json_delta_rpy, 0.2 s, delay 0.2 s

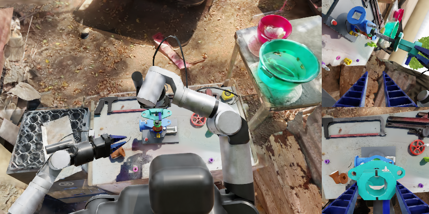R 438 27 345, 25 0 -97, -1 -100 0, 64. L 315 181 285, 42 -79 -45, 48 -23 85, 30. Camera 18 17 1204, 44 -1 -90, -6 -100 -2

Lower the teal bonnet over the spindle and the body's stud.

{"right": {"position": {"x": -0.1, "y": -0.1, "z": -4.9}, "grip": 0.48}, "left": {"grip": 0.30}}
